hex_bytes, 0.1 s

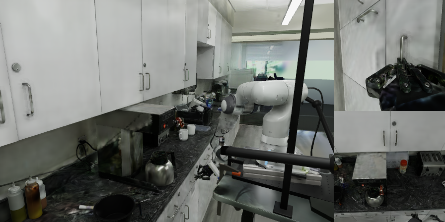R 218 829 1471, -79 60 6, -57 -78 25, 9. Camera 699, 0 22 98, 100 0 0

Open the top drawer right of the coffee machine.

82A78677682680A806FE9
